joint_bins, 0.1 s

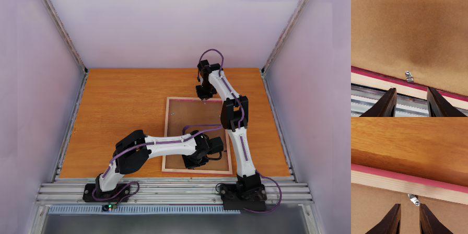R joints 16 148 140 -76 1 6, 499 -162 50, 9 1 -100, 17 -99 1, 17. L joints -73 122 95 -63 -1 -89, 120 -85 61, 1 0 -100, 27 -96 0, 32. Camera -163 4 967, 51 -1 -86, 0 -100 1

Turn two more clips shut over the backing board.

127 127 125 129 127 120 52 128 128 124 133 128 128 47
